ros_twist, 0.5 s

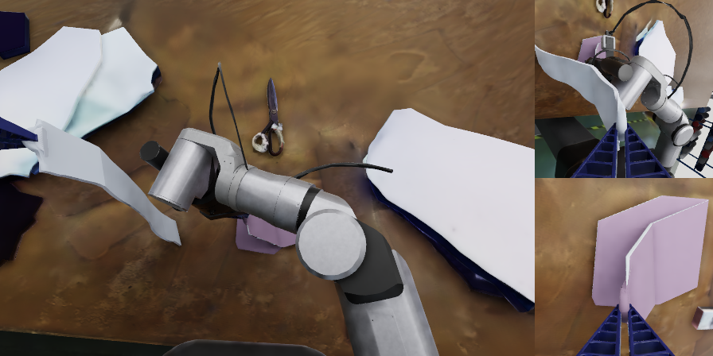R 394 28 104, 11 -23 -97, 16 -96 25, 9. L 353 258 504, 26 -64 -73, 27 -67 69, 9. Camera 165 -38 840, 41 2 -91, 4 -100 0

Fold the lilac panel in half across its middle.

right_twist: {linear: {x: -0.006, y: 0.017, z: -0.080}, angular: {x: 0.00, y: -0.06, z: -0.01}}
right_gripper: {position: 0.000}
left_twist: {linear: {x: 0.000, y: 0.000, z: 0.000}, angular: {x: 0.00, y: 0.00, z: 0.00}}
left_gripper: {position: 0.000}
